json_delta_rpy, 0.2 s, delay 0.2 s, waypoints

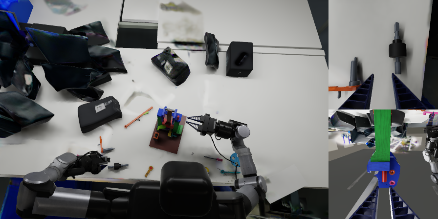R 420 -84 262, 23 97 0, -97 23 -1, 22. L 211 376 55, 21 -48 -85, -97 -18 -13, 37. Camera 55 48 1298, 38 0 -93, 4 -100 2

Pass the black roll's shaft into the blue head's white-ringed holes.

{"right": {"position": {"x": 0.0, "y": 0.0, "z": -0.1}, "rotation": {"roll": 0.0, "pitch": 0.4, "yaw": 0.0}}, "left": {"position": {"x": -28.3, "y": 7.5, "z": -2.9}, "rotation": {"roll": -0.4, "pitch": 0.7, "yaw": 1.3}, "grip": 0.35}}
